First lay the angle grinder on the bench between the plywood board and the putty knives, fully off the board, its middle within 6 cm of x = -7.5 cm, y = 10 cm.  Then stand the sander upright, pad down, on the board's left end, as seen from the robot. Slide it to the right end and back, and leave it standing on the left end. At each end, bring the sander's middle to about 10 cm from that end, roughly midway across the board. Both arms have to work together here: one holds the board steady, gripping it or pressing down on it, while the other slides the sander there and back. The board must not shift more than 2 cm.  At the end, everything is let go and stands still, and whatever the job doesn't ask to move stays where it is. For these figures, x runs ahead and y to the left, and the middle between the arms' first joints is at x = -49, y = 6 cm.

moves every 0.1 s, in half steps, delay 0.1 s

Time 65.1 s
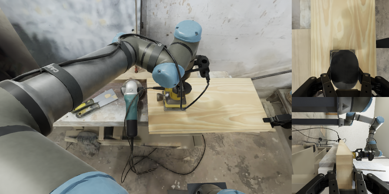C560 R645683318400498498502400500038 L540652343512599500501500400063

L493500500
L493502500
L493502500
L496500501
L494502502
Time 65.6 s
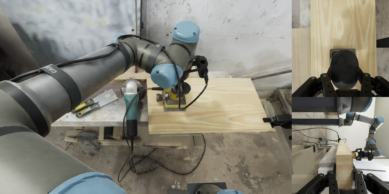C560 R645683318400498498502400500038 L539653343513599500501500400063

L493502500
L493502500
L493502500
L493502500
L493502500
L493502500
L493502500
L493502500
L493502500
L496502501
L496502501
L496502501
L494504499
L494504499
R500498500500500500540 L496502501500500503524
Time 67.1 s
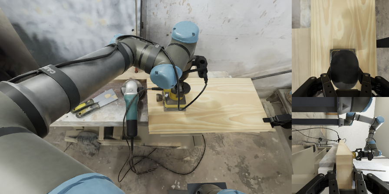C560 R645683318400498498502400500038 L539653343513599500501500400063

R500498500500500500540 L493502500500500503524
R500500500500500500540 L493502500500500503524
R500502500500500500540 L497500500498500501518
R513502500500500500531 L500486500500500500506
R526502501500500500519 L500476500
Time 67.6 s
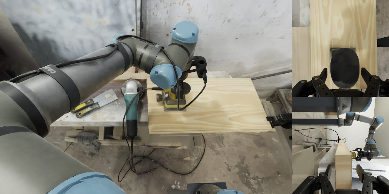C560 R645683318400498498502400500080 L538652343512599500501500400087

R534504499500500500507 L500468500
R532504499 L500466500
R532504499 L500466500
R530504500 L502470499
R527504500 L500472500
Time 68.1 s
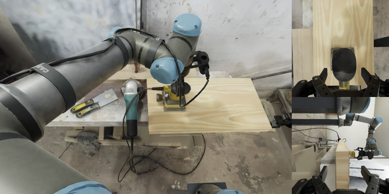C560 R653683318400498498502400500087 L538646343512599500501500400087

R523504498 L500474500
R522504499 L500476500
R516504498 L500482500
R507492500 L500478500
R502480499 L500470500
